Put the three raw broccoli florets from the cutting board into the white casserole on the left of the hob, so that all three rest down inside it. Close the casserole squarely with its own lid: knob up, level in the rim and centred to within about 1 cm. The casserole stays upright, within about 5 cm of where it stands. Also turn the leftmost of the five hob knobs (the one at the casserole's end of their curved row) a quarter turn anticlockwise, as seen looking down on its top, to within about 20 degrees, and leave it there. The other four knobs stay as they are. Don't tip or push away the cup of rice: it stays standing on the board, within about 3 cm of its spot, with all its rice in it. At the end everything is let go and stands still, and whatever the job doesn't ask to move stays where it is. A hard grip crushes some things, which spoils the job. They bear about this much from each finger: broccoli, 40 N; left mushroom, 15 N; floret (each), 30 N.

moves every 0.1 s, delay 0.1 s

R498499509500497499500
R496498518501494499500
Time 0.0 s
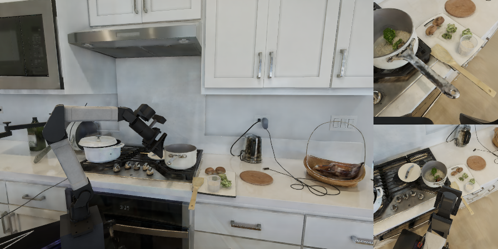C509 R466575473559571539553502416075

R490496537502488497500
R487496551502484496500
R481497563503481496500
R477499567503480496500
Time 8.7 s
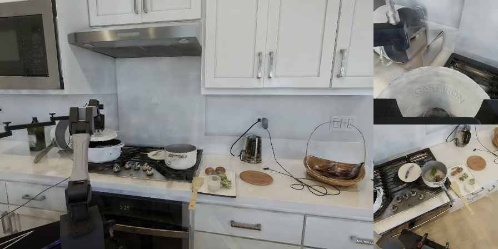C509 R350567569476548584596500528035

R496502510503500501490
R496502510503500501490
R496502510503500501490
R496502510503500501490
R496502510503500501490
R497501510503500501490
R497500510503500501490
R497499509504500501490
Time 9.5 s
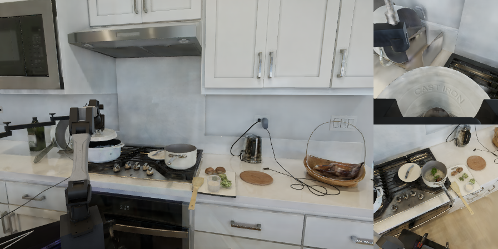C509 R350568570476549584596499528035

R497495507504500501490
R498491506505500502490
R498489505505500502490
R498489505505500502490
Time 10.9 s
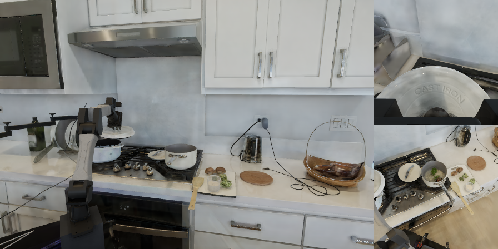C509 R387564577497547588600500503035

R573499503502513500490
R573498501502513500490
R574497497502513500490
R575497495502513500490
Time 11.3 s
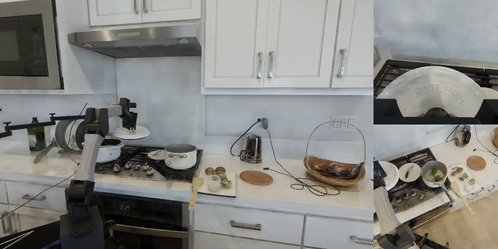C509 R412564576513548587599499486035

R576496491503514499490
R576496488503514499490
R575496484503513499490
R574496482503513499490
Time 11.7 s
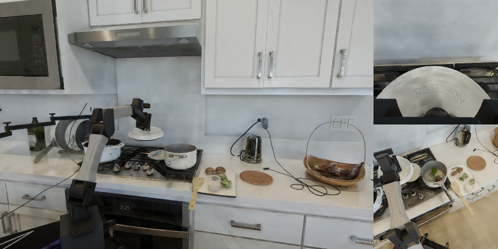C509 R438565571527548583595499469035

R573496478503513499490
R572496476503513499490
R570496473503513499490
R569497471503513499490
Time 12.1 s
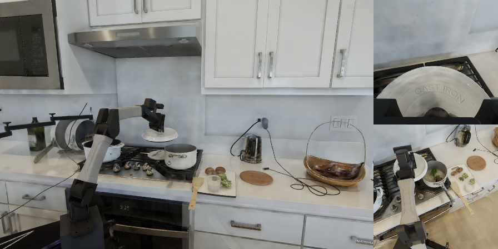C509 R463565562541548577588499453035

R563499470502512498490
R557502471502511498490
R545508477502509498490
R535514482502507498490
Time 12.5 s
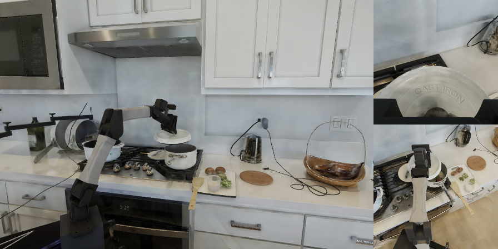C509 R484565549553548570580499440035

R523521490502504498490
R514524495502501499490
R504521500
R501513504504498498490
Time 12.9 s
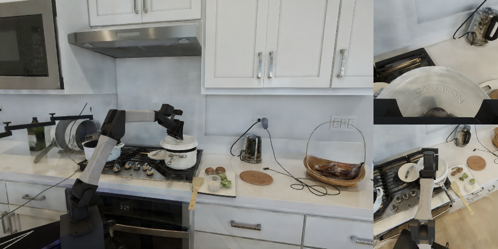C509 R490576544555553565576499436035

R500506506504498497490
R497509503502498500490
R497512501
R496515500499499502490
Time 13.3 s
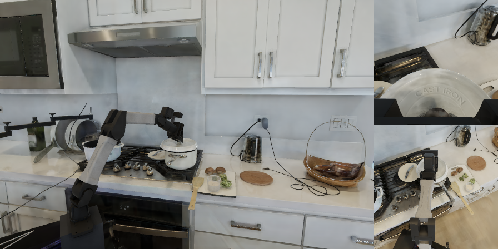C509 R490576546556550567577499436035

R496515499
R496514499
R496514499
R496514499
R496514499
R496514499
R496514499
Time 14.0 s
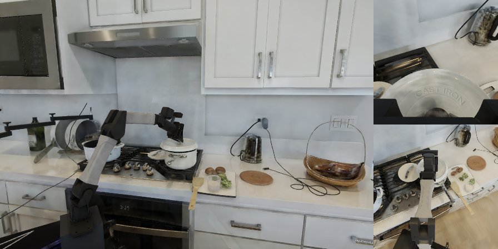C509 R490576546556549567577499437035

R496514498
R496513497498499502490
R496513496497499503490
R496513496497500503490
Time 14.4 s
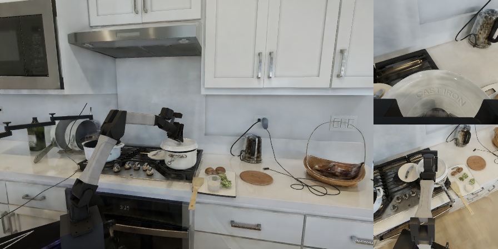C509 R490576547556547568577499437035

R496513496496500504490
R496513496496500504490
R496513496496499504490
R496513496496500504490
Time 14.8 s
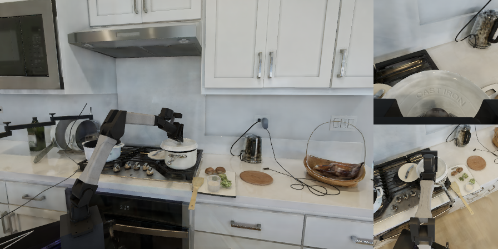C509 R491576547556547568577499437035

R496513496496500503490
R496512496496500503490
R496512496496500503490
R496512496497500503490
R496512496497500503490
R496512496497500503490
R497512497497500503490
R497511497497500503490
R497511497497500503490
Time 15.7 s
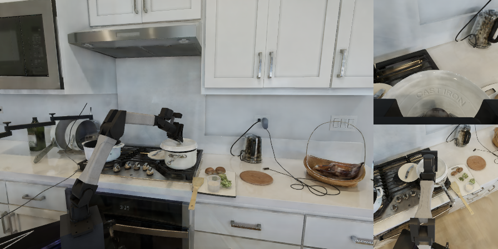C509 R490576546556547568578499437035

R497511497497500503490
R497511497497500503490
R498511497497500503490
R498511497497500503490
R498510497497500503490
R498510498497500503490
R498510498497500503490
R498510498497500503490
R498510498497500503490
R498510498497500502490
R498509498497500502490
R499509498497500502490
R499509498498500502490
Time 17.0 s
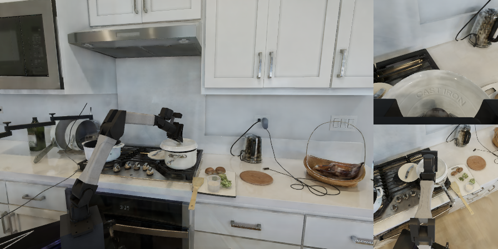C509 R490576546556548568578499437035

R499509499
R499509499
R499509499
R499504499
R500500499
R499500499498500501519
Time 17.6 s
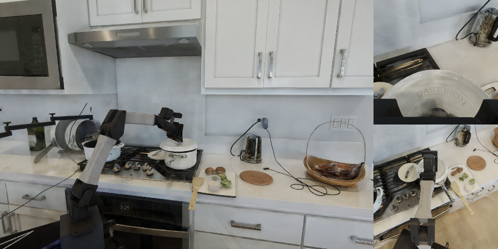C509 R490576546555548568578500437035

R500500499498500501519
R501500501499500500519
R506493504502500496500
R509494503501501495500
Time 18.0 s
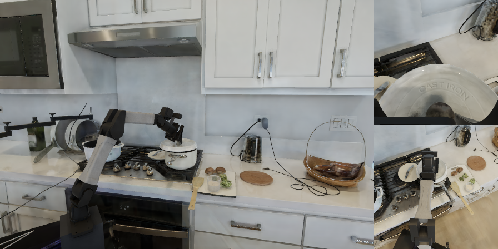C509 R487578545552553567578502438055

R509494503501501495500
R509494503502501495500
R508489502502501495519
R506483502502501496519
R502474495502501496512
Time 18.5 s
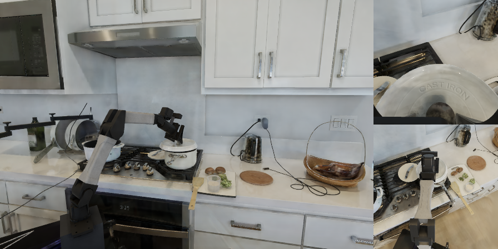C509 R487578545551553567579502438076

R499464488502502495500
R504459476502504496500
R509455464501506496500
R512453465503506495500
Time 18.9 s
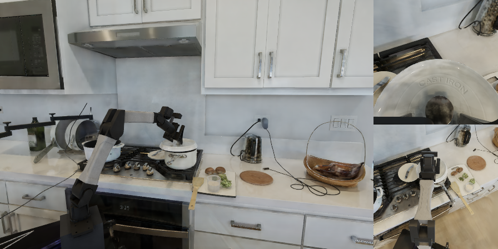C509 R485578540550559563578501437074

R522455467504508494500
R527457472505508494500
R530460474504508494500
R532462473504508494500
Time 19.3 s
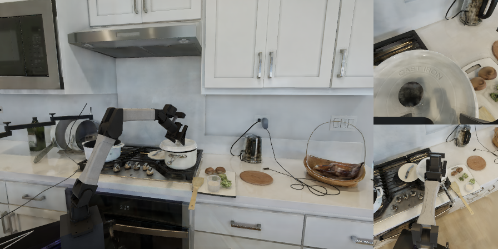C509 R491575528553563556572501431074

R535472475503508495500
R536485476501508496500
R537495477500508497500
R536500477500508498500
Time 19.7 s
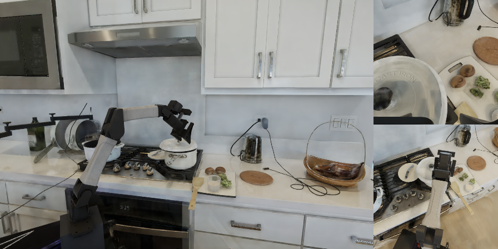C509 R501572518557565550565501424074

R536500477500508498500
R538497478501508496500
R539495479502508495500
R539496478502508495500
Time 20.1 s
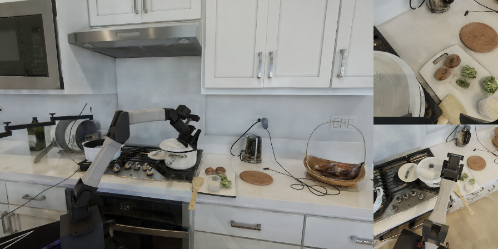C509 R509580509557571541558501418074

R539497477502508495500
R539498476501507495500
R538498475501507495500
R537498475501507495500
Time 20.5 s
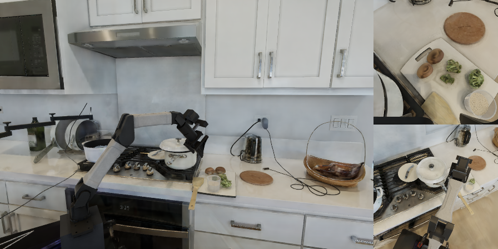C509 R518586499557575534550501414074

R535498475501507495500
R533498476501507495500
R526492486502504493500
R525490487502504493500
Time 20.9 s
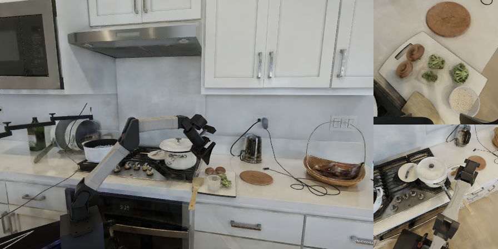C509 R524592490556578528543501410074

R524489489502503492500
R525491489502504492500
R523490491502503492500
R523489492502503492500
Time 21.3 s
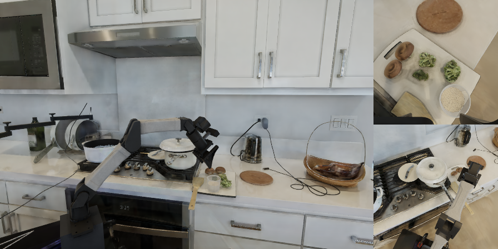C509 R527594485556579525540501408074

R522488494502502492500
R522486495502502491500
R521485495502502491500
R521485495502502491500
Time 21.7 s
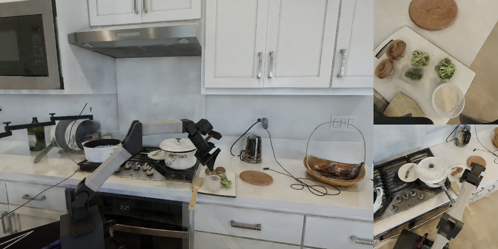C509 R528596482555580523538501408074

R522486496502502491500
R522486495502502491500
R520485497502501491500
R519484499502501491500
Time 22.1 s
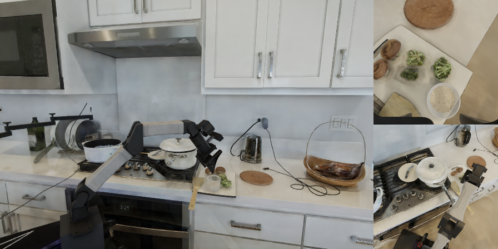C509 R529597480554581522537501407074

R518482501503501490500
R518481503503500490500
R518481503503500490500
R518481503503500489500
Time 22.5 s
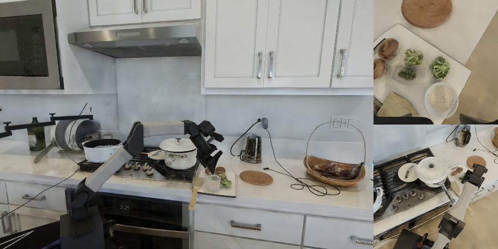C509 R529597480554581522536501407074

R517482503503500490500
R515484503502500491500
R512486502502500493500
R508488502501500494500
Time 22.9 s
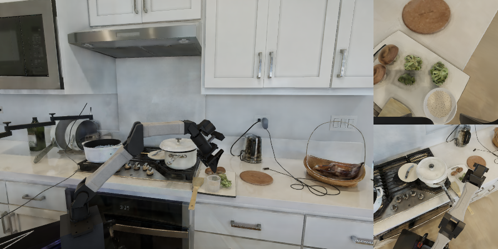C509 R532596480558578523536500407074

R505490501501500496500
R502492501
R499494500
R498495500
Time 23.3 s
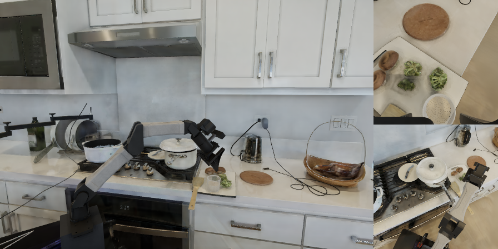C509 R534594481561576523536500407074

R498496500
R498496500
R498496500
R498496500
R498496500
R498497500
R498498500
R498499499
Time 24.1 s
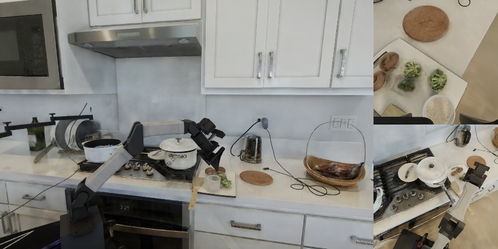C509 R534593481561576523536500407074

R498499500
R498500500
hold
hold
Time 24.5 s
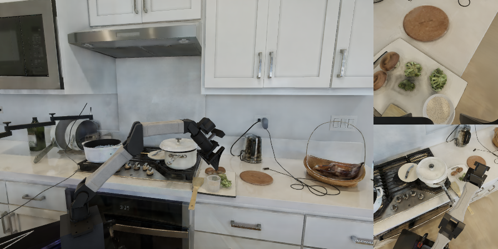C509 R534593481561576523536500407074

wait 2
R508506503501500498500
R515512505501500497500
R531524510502500494500
R545537514504500491500
R552554516504500491500
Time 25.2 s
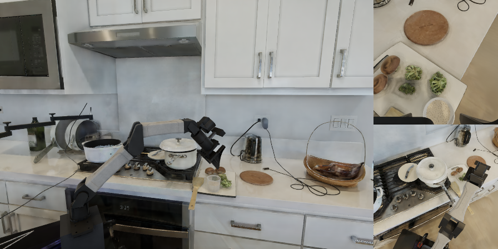C509 R539591483566570525536500407074

R549571513502500494500
R539571509501500497500
R531562507
R522546504
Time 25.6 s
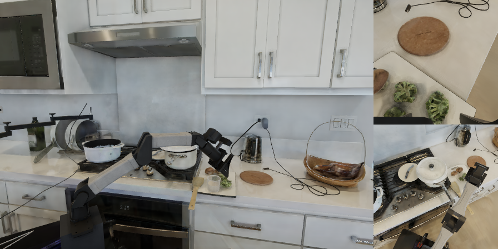C509 R550609486568568526536500407074

R517535504
R512529502
R509530501
R505533499
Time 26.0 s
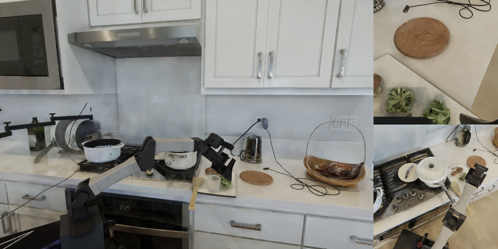C509 R554610487571564527536500407074

R503532499499500503500
R503530498499500503500
R502530498499500503500
R502530498499500503500
R502530498499500503500
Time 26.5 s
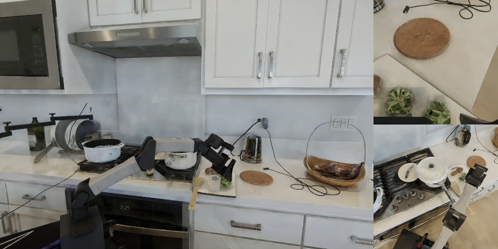C509 R554610487572564527536500407074

R502530498499500504500
R500529498498500504500
R499519498499500503500
R498501500
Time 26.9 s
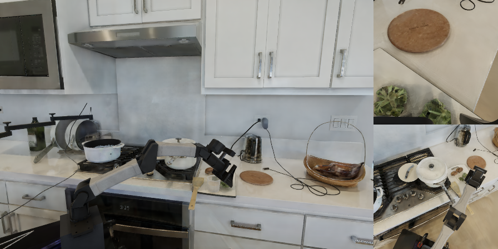C509 R554621486569568526535500406074

R500489501
R499489501
R499489501
R499490500
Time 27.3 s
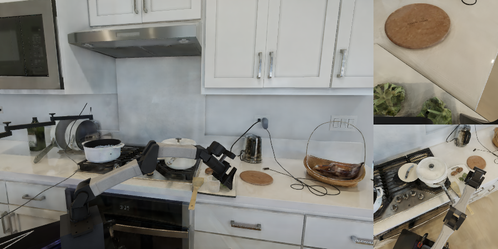C509 R554621487569567526535500406074

R499490501
R500490501
R501490501
R501490502
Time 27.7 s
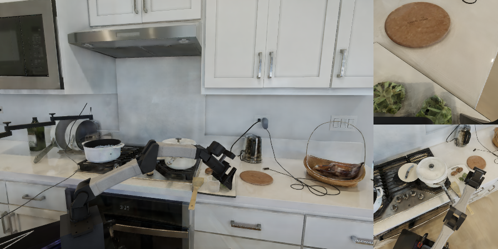C509 R554621486569568526535500406074

R501490501
R501492501
R501497501
hold
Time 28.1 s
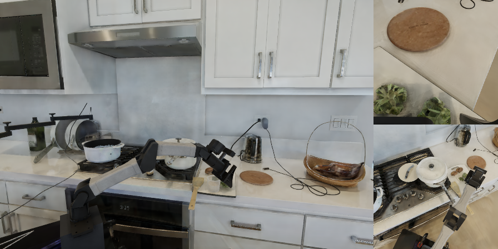C509 R554618486570566526535500406074

R500503501
R500503501
R500503501
R500503501
R500503501
R500503501
R500503501
R500504500
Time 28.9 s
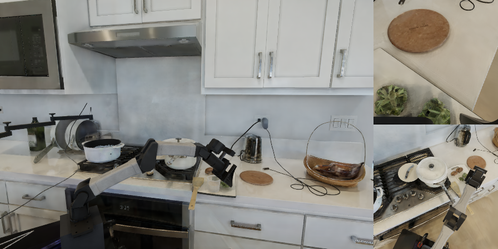C509 R555617487571566526535500406074

R499505500
R499507499
R498508500
R498508499
R498506500
R499504499
R499503499
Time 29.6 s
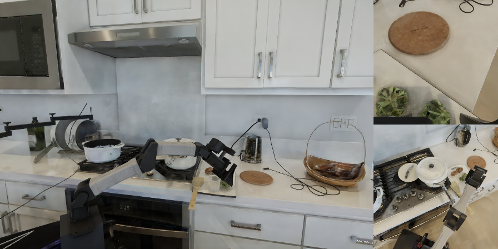C509 R555616487571565526535500406074

R499501499
R499503500500500501495
R498505500499499501495
R499505500499500501490
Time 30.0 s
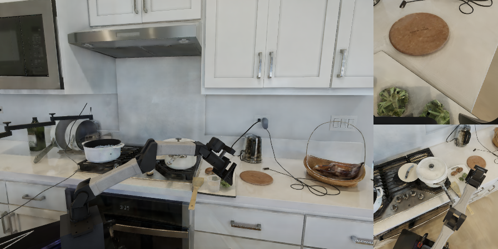C509 R555615487571565526535500406067

R499506500499500501490
R499505499499500501490
R499505499500500501490
R499505499500499501490
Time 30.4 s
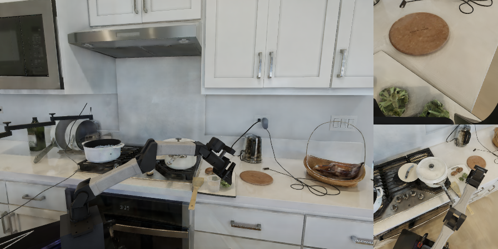C509 R555615487571565526535500406047

R499505500500499501490
R499505500499500501490
R499505500499500501490
R499505500499500501490
